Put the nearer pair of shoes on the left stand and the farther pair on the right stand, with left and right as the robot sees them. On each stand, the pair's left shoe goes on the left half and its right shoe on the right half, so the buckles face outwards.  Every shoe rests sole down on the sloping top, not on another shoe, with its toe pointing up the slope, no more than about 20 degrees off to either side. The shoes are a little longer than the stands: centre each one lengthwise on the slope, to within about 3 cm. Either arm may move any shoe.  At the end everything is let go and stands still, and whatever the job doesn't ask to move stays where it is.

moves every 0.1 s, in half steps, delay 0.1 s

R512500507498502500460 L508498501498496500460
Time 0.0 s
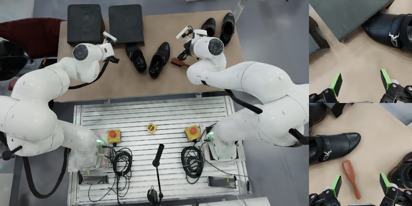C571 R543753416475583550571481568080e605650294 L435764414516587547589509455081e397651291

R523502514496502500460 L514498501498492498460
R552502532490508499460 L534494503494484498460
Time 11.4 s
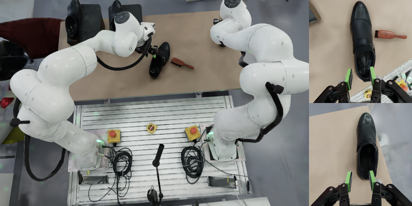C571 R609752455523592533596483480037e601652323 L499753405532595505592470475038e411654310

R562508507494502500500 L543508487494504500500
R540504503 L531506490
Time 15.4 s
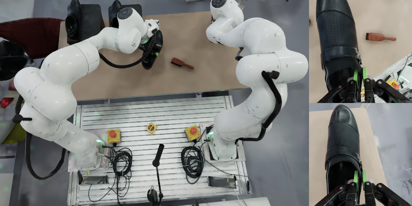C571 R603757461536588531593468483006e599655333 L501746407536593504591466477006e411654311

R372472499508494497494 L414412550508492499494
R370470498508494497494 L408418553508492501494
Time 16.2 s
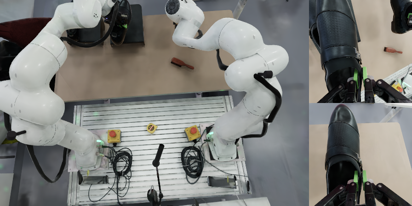C571 R546748459532584544594469491006e588657335 L460717431536591519593466486006e401652304

R369466502508494499494 L391508568508490499494
R369468502508494499494 L395526568510490497494
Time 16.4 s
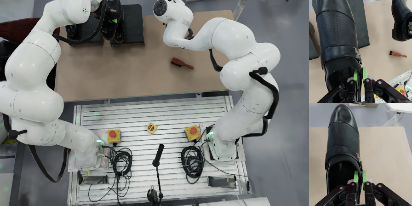C571 R532746459531582547595468493006e584660338 L447716437535591523594467489006e400652305

R367472502508494497494 L401552567510492497494
R365476502508494497494 L403564563510492499494
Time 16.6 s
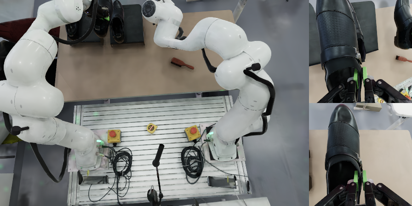C571 R518743459530581550595468495006e579663341 L436720444535590527594466491006e399652308

R365484504508494499494 L412578558508492499494
R367488506508494499494 L418582556508492499494
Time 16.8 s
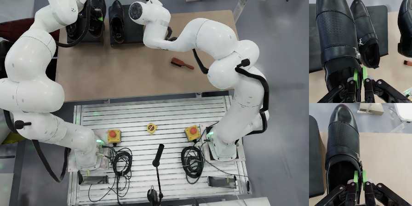C571 R503742459529580553595468497006e572668345 L426728450534589530594466493006e399653312

R381500505508496499494 L430578547508494499494
R398508502506496498494 L443570542506494498494
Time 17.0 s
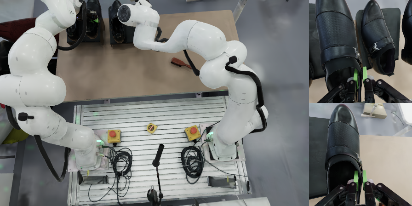C571 R490743459527579555595468499006e565674348 L417738455534588533594466495006e399655317

R435508505 L468544528504496498494
R464502505504498498494 L476528520
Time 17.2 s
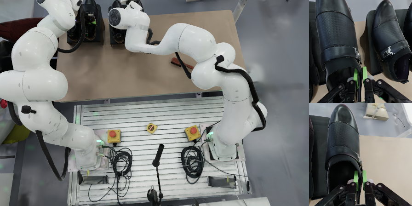C571 R480745459527578557595468500006e559680350 L412745458533588534594465497006e399656321

R490492505 L493504512
R498490500 L499496508
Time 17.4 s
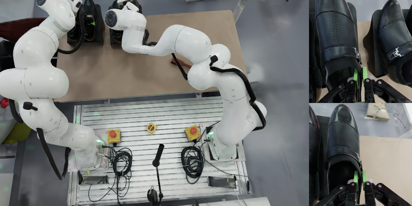C571 R477746459527577558594467500006e556683351 L410747459533588535594465497006e399657323

R502488502 L502494504
R502488502 L502494504
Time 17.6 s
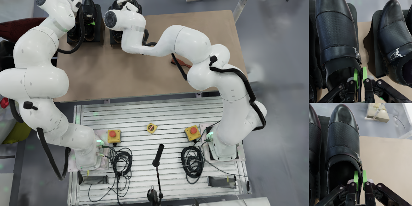C571 R477746459527577558594467500006e556683351 L410747459533587535594465497006e399657323

R502488500
R502490500
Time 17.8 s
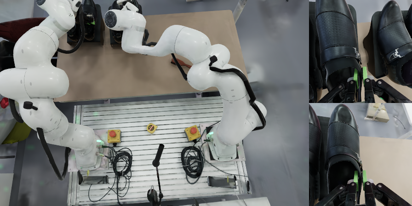C571 R477746459527577558594467500006e556683351 L410747460534587535594465497006e399657323

R502492498
hold
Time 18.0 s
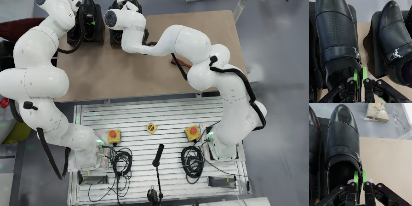C571 R477745459527577558594467500006e556683351 L410747460533587535594465497006e399657323

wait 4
R500510500 L500512502
R500522500 L502522502
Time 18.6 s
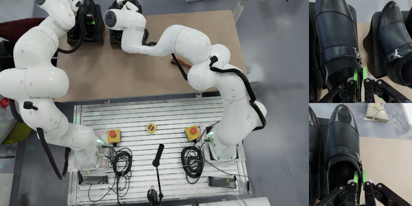C571 R477745459527577558594467500006e556683351 L410747460533587535594465497006e399657323

R500526502 L502526502
R498520504 L502520502
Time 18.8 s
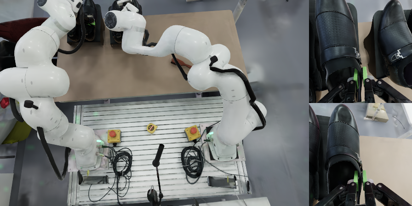C571 R477748459527577558594466500006e556683351 L410749460533587535594465497006e399657324

R498508504 L500508500
R498504500 L500508500
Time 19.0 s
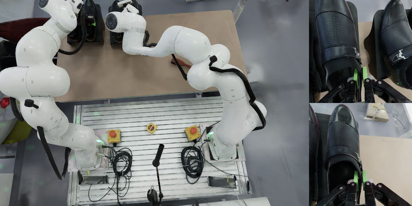C571 R477749459527577558594467500006e556683351 L410750460533587536594465497006e399658324

R496502500499498510518 L500508500499498508518
R496502500499496518518 L498508500501494518518
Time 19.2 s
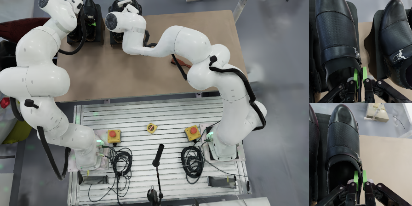C571 R477749459527577558595467500006e557683351 L410750460533587536594466497007e399658324

R498494494499496514517 L496496494499494516518
R499490486498498504508 L495484486498498504509
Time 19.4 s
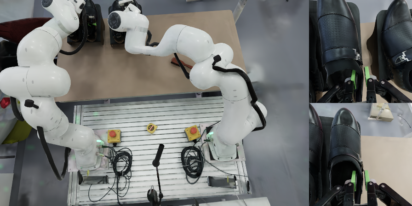C571 R477748459521578559596473501019e559681351 L410750461527589537596472499020e400657324

R485468465 L480456474
R483448453 L476440468
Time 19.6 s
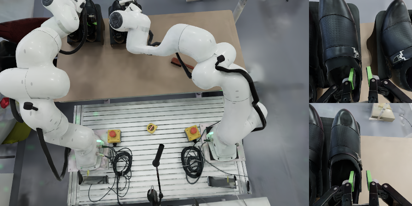C571 R476746457520578559597474502024e560678349 L409747460526589537596472500025e399656321

R486434447 L481428462
R486442447 L477434460
